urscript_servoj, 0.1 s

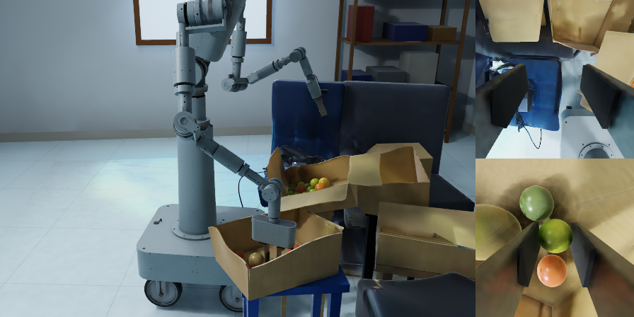R joints 119 -61 -101 -53 35 60 -81, 343 -535 70, 0 0 -100, 94 -33 0, 33. L joints -109 -97 119 -120 19 98 -21, 541 300 421, 40 1 -92, 1 -100 0, 59. Base. Head -24 71. Camera 393 -2062 1027, -11 93 -34, 99 11 0
servoj([2.0785, -1.0612, -1.7693, -0.9309, 0.6196, 1.0387, -1.4134]) # right
rq_move(160) # right
servoj([-1.8968, -1.6874, 2.0711, -2.0950, 0.3269, 1.7028, -0.3700]) # left
rq_move(84) # left
set_base([0.000, 0.000, 0.0000])
set_head([-0.4186, 1.2381])

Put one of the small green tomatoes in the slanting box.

servoj([2.0447, -1.0321, -1.7548, -1.0413, 0.6187, 1.1076, -1.3723]) # right
rq_move(167) # right
rq_move(88) # left
set_base([0.000, 0.000, -0.0002])
